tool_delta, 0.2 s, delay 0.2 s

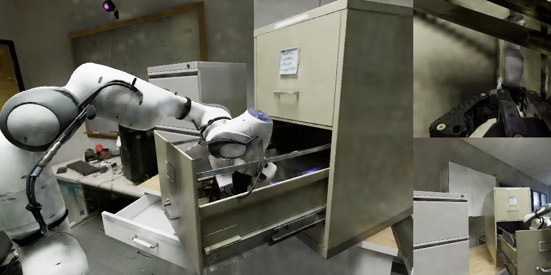R 73 410 707, -17 92 34, -20 -37 91, 15. Camera 589, -1 24 97, 100 5 0

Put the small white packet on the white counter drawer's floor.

R462503495509499502485
